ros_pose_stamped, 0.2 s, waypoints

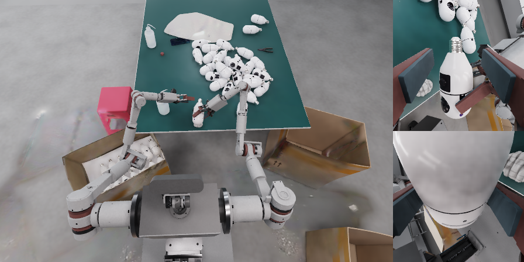R 549 -84 127, -23 76 -61, 18 -58 -79, 65. L 623 -43 202, 25 -83 -50, -35 -56 75, 55. Camera -118 -49 1188, 48 -2 -88, -4 -100 0
right_pose: {position: {x: 0.5490, y: -0.0845, z: 0.1272}, orientation: {x: -0.887, y: -0.132, z: 0.065, w: 0.437}}
right_gripper: {position: 0.0649}
left_pose: {position: {x: 0.6235, y: -0.0426, z: 0.2023}, orientation: {x: 0.860, y: -0.098, z: 0.197, w: 0.460}}
left_gripper: {position: 0.0552}

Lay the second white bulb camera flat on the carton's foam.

right_pose: {position: {x: 0.5491, y: -0.0845, z: 0.1271}, orientation: {x: -0.888, y: -0.131, z: 0.065, w: 0.437}}
right_gripper: {position: 0.0239}
left_pose: {position: {x: 0.6248, y: -0.0432, z: 0.1999}, orientation: {x: 0.863, y: -0.099, z: 0.197, w: 0.454}}
left_gripper: {position: 0.0555}
